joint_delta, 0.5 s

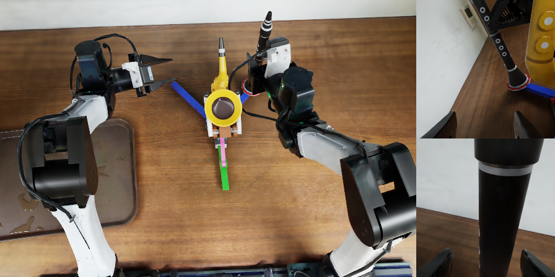R joints 15 106 53 43 1 1, 508 -108 192, 95 25 -17, 26 -97 2, 52. L joints 3 125 77 26 78 50, 488 111 169, 24 -97 -8, -88 -18 -45, 43. Camera 27 35 890, 36 -1 -93, -4 -100 0

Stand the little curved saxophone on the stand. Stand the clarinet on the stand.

R487369378488490495501 L500500500500500500499
